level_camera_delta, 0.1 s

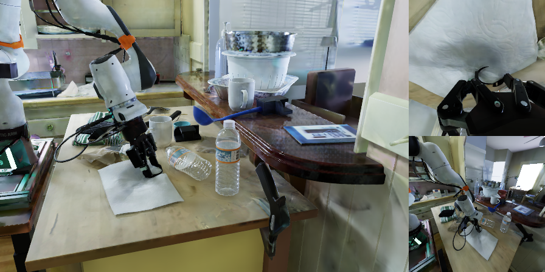R -156 423 869, 35 93 -7, 19 0 98, 60. Camera 440, 0 34 94, 100 0 0

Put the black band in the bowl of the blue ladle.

R500488500500500500460
